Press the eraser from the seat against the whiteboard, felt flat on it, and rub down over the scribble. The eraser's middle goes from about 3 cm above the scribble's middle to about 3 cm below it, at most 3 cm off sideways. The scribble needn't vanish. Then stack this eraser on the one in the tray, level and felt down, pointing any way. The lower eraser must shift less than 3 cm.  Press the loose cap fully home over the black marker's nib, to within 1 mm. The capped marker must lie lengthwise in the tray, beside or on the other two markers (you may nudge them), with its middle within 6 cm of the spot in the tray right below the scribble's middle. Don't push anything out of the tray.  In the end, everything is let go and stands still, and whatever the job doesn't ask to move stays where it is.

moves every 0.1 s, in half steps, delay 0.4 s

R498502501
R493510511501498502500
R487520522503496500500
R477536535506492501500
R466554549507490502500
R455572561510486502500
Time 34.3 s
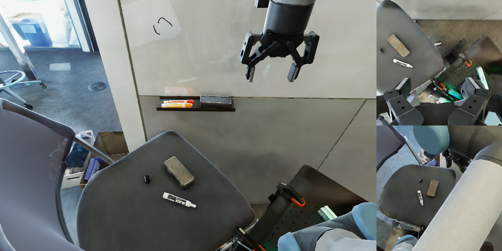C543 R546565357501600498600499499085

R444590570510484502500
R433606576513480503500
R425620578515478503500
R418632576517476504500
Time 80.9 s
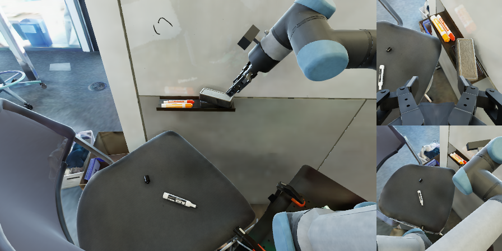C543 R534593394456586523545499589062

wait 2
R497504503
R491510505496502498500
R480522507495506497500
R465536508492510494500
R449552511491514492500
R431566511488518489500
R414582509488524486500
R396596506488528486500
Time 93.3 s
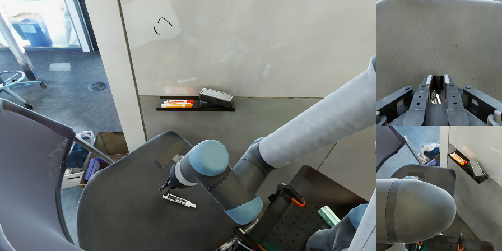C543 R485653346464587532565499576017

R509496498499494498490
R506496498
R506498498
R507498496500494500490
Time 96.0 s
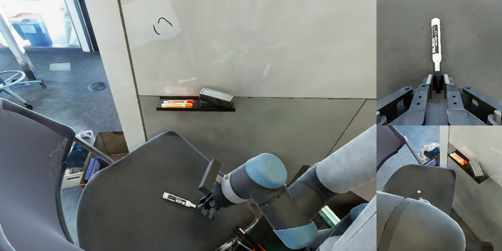C543 R511660331457589518539500592017

hold
hold
hold
R498506501499500498490
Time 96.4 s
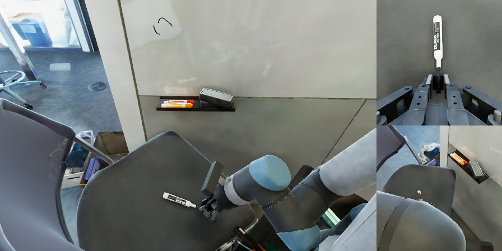C543 R512660330457588518538500592017

R498510501
R496516501496500495490
R494522502498498494490
R494524502496498493490
R495526504496498493490
R495522504496498493490
R495522504498498494490
R494518502
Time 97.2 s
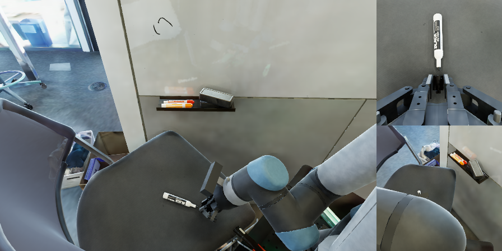C543 R512662330458589517538500592017

R494512502
R494508502
R494504502
R494504502
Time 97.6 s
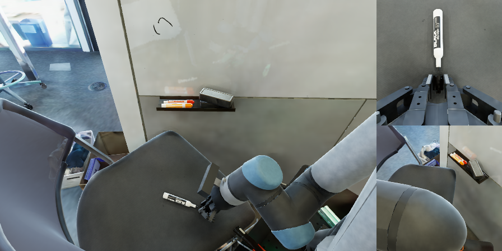C543 R511664331461590516537500593017

R493506504
R494504502
R494502502
R496500501
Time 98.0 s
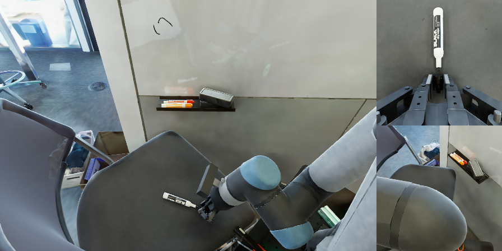C543 R511665331461591516537500593017

R496500501
R496500501
R496500501
R494500502
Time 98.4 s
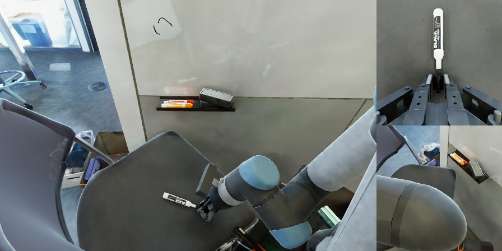C543 R510665331461591516537500593017

R493500504
R491500505
R488500505
R488502505
